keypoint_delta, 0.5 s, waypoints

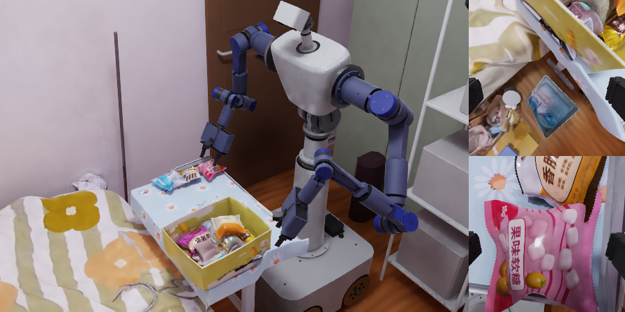R -115 1237 1784, -38 87 -33, -66 -1 75, 81. L 145 1102 1164, -42 91 4, 10 0 99, 82. Camera 1315, 0 56 83, 100 0 0

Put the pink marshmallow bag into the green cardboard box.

R500539498497499504504499494 L498500502500499504499499495
